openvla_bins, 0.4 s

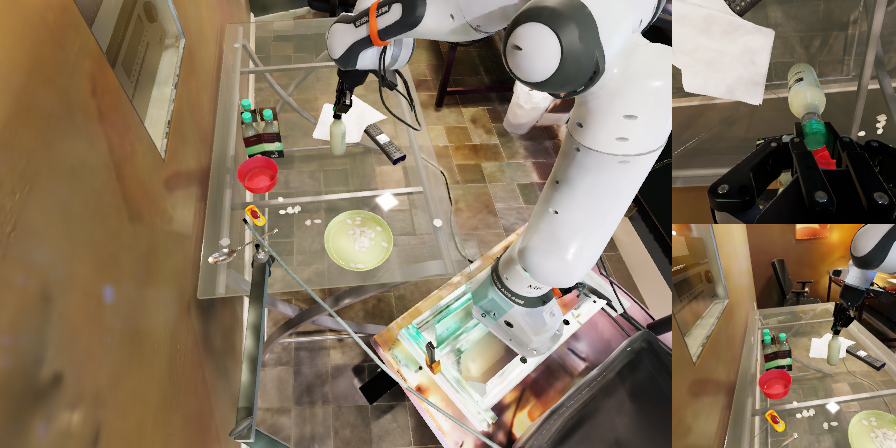R 5 -311 1030, -28 51 82, 1 85 -53, 26. Camera 898, 0 -53 -85

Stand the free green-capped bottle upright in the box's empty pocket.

128 128 128 128 128 128 1
